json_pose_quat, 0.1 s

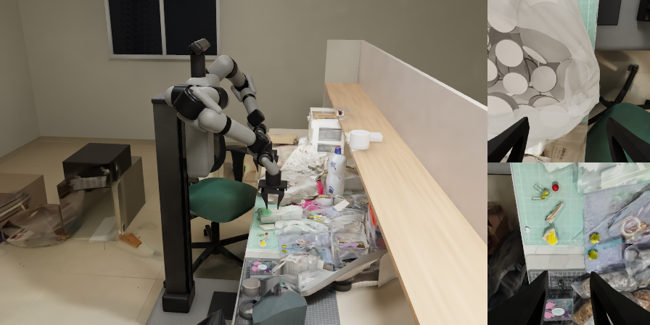R 354 -310 156, 0 0 -100, 100 0 0, 35. L 302 140 123, 0 0 -100, -100 0 0, 67. Base. Camera 405 -1767 856, -10 93 -34, 99 11 0
{"right": {"position": [0.354, -0.310, 0.156], "rotation": [0.000, -0.709, -0.706, 0.000], "gripper": 0.035}, "left": {"position": [0.302, 0.140, 0.123], "rotation": [0.002, 0.707, -0.707, 0.000], "gripper": 0.067}, "base": [0.000, 0.000, 0.000]}

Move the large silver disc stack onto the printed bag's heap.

{"left": {"rotation": [0.003, 0.707, -0.707, 0.000], "gripper": 0.069}, "base": [0.010, 0.000, 0.000]}
